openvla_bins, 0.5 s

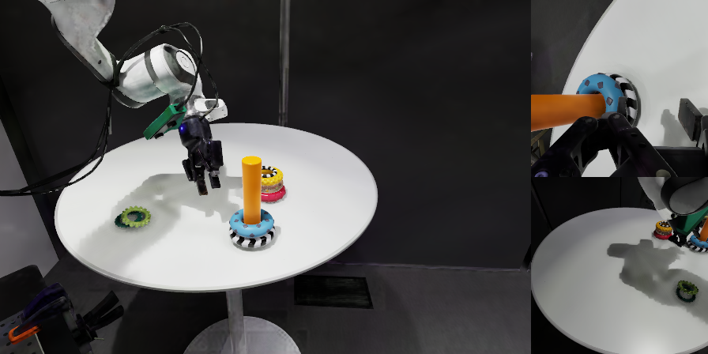R -131 26 761, 27 95 -19, -65 32 69, 53. Camera 482, -1 -87 -49

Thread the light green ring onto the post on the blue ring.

79 127 132 98 39 157 206
